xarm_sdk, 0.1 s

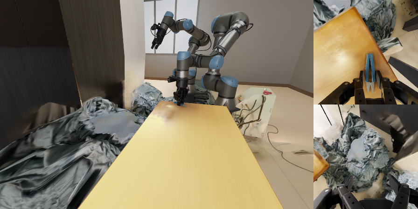R 371 -296 979, 50 -1 -87, 0 -100 1, 88. L 387 201 641, 0 0 -100, -93 -36 0, 34. Camera 874 908 975, -37 -85 -38, -91 40 0
right.set_servo_cartesian([371.5, -296.3, 978.6, 179.1, -30.0, 0.7])
right.set_gripper_position(850)
left.set_servo_cartesian([387.2, 200.6, 641.3, -179.8, -0.1, -69.0])
left.set_gripper_position(333)

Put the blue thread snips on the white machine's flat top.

left.set_servo_cartesian([388.0, 200.4, 643.5, -179.7, -0.1, -68.9])
left.set_gripper_position(294)
